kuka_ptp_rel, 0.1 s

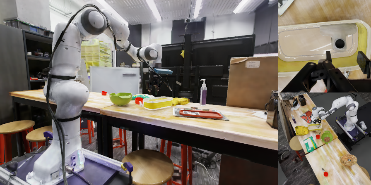R joints -9 5 -14 -109 3 112 -81, 533 -214 104, -3 3 -100, -84 55 4, 50. Camera -387 -553 239, 89 44 -13, 44 -90 1

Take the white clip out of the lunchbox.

PTP_REL {A1 -0.09, A2 0.89, A3 -0.05, A4 -0.81, A5 0.45, A6 1.54, A7 -0.41}
